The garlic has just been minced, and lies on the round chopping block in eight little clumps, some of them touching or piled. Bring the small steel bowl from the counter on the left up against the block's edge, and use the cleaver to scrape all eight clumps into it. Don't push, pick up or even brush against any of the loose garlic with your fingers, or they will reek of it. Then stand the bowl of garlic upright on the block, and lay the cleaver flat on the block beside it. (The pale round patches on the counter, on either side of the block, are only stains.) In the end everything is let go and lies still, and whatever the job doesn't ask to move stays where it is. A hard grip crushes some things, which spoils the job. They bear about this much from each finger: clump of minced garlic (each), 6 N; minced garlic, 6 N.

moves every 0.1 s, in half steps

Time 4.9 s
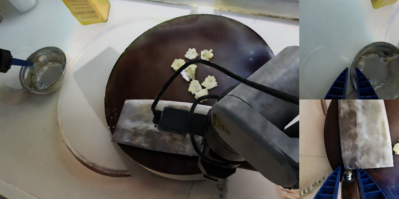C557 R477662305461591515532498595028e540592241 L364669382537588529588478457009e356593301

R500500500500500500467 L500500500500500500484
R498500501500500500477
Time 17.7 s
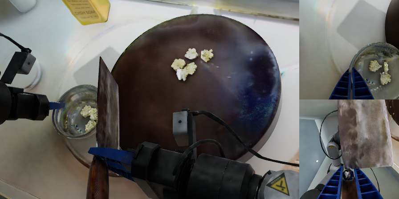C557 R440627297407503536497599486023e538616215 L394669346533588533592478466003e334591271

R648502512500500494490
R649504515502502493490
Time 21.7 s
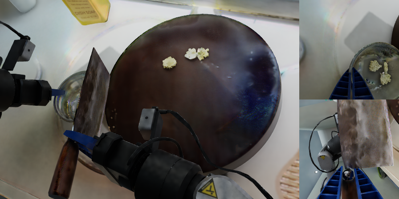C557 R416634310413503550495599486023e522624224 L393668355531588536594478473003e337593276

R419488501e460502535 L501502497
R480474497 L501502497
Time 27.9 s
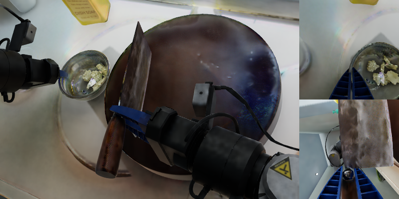C557 R443628315416503554496599488023e533619219 L394669369522589540597479493003e345598286

R473522523499510503490 L549500588501488497498
R485528544 L540498553502494499498
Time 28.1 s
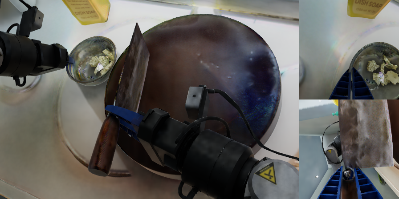C557 R441631318418503556495599487023e530621220 L399668377521588542597478496003e351600292

R488528546 L528500517
R487518533 L510504498
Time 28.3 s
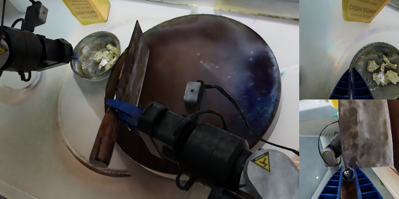C557 R439633322418503557495599487023e526622222 L400668378521588542598478496003e352601294

R486510518 L505504496
R432504518 L501502497
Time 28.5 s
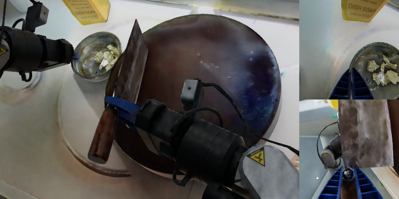C557 R438634323418503557494599487023e524622224 L401668378521588542597478497003e353601294

R378500523501500502490
R353496518
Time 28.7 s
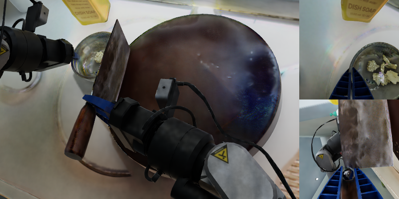C557 R424634327418502557493599487023e516623229 L401668378521588542597478496003e353601294

R364500520
R425490512
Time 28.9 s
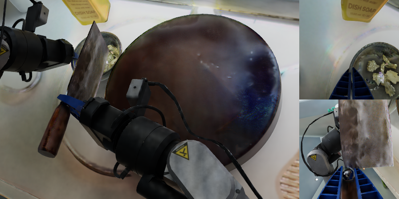C557 R412633329418502557493599487023e509623233 L401668378521588542598478497003e353601294

R477478500502496499490
R547480495501492497490
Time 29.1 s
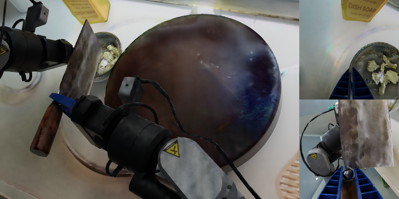C557 R412631328417502555493599487023e510622235 L401668378521588542598478497003e353601294

R582482486501484497490
R616486490501484497490
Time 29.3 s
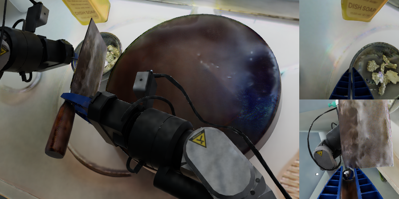C557 R421629326413502549495599487023e516620234 L401668378521588542598478497003e353601294

R623490487502482499490
R631494488501482497490
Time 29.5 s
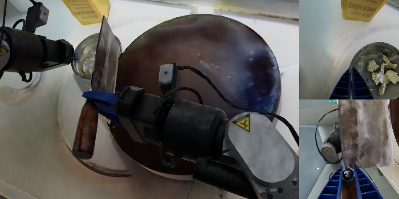C557 R433628324410502543496599487023e522617234 L401668378521588542598478497003e353601294

R629494489499482498490
R600494494501488497490
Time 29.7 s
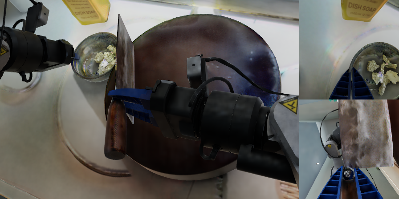C557 R445628322407502537497599487023e526614235 L401668378521588542598478497003e353601294

R574498497501492497490
R535498497
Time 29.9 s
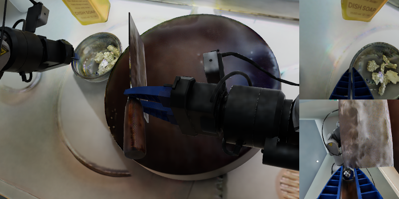C557 R451627322406503534498599487023e527612236 L401668378521588542598478497003e353601294

R515500505
hold
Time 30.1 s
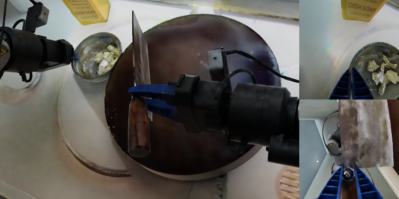C557 R452627322406503534498599487023e528612236 L401668378521588542598478497003e353601294

hold
hold
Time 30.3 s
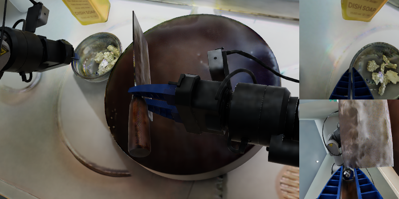C557 R452628322406503534498599487023e528612236 L401668378521588542598478497003e353601294

hold
R505504502503496490490 L497492503
R513510506507492478490 L491482505
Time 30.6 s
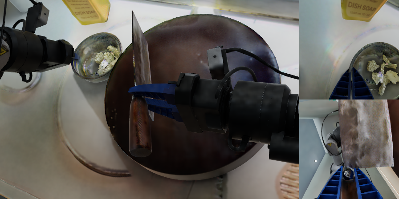C557 R453628322406506532503599488023e528610238 L401668378521589541597478496003e352601294

R523518510514488463490 L490456508
R531522514517486455490 L490436508
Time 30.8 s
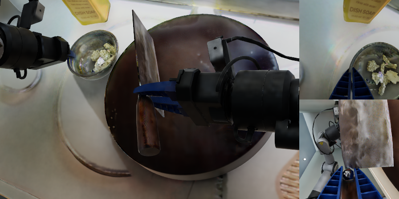C557 R455630323406518528517598494023e529605241 L400664378521589541598478497003e351598294

R534524517517484450490 L503428503502504499498
R534528517519482448490 L512430498500508500498
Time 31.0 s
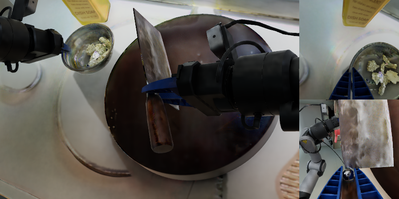C557 R458633325409533524534594502023e530599245 L400657378522589540597478495003e350595295

R534530517519482448490 L534450483500522500498
R534530517519484448490 L551468472502534499498
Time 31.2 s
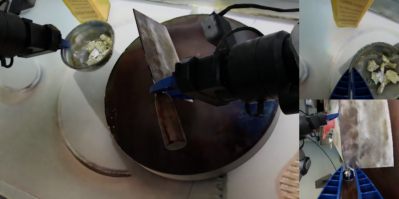C557 R462636326415548521551586510023e530593249 L404653376526589538596478485003e350594295

R536534516519484448490 L563488459502542499498
R536534516519482450490 L567496457502546499498
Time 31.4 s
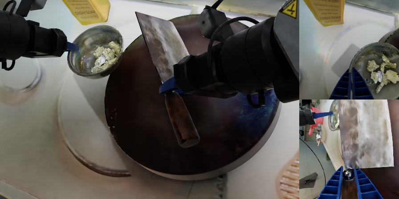C557 R465640327423561520564574519023e530588251 L411652371532589534593478470003e350594296

R534536517519482450490 L570500454500546500498
R535540519519484448490 L573500455499546498498e513492517
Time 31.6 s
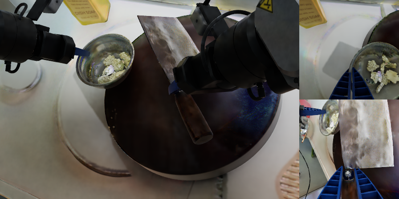C557 R469644329435573520575560528023e528584253 L418652366537589528586478455003e351594297

R532540518519482448490 L574498452499546498498e516492520
R534538517519482448490 L569498456500546500498
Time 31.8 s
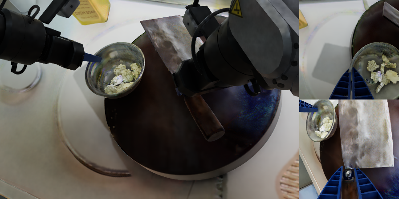C557 R472647330444580521581547534023e527581255 L424653362541588523580478444003e352593298

R534536517519482448490 L569498456500544500498
R534534515519482450490 L567500457500542500498
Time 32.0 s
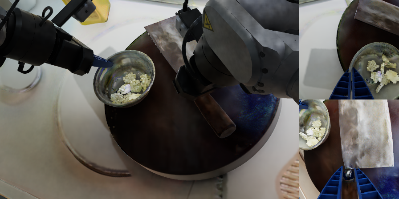C557 R476651332459588523586529542023e526578256 L431653358544589516570478432003e355594300

R527530513516484457490 L548506469500530500498
R524528512514486463490e482498509 L533510481500518500498e514492514
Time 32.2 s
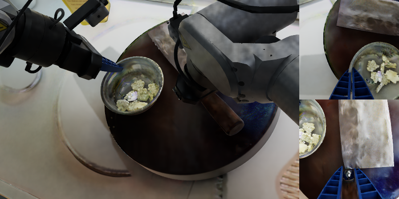C557 R479655334475593527586509549023e524576257 L437654354545588510560478423003e358595302

R517524511510492475490e487508505 L514516492500508500498e505488509
R505524502504496488490 L503516501
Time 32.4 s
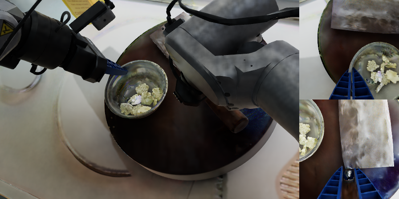C557 R480657334481594529585502552023e523577258 L438655353546588509558478421003e359594303

R504524500 L497512503
R505522502 L498508501
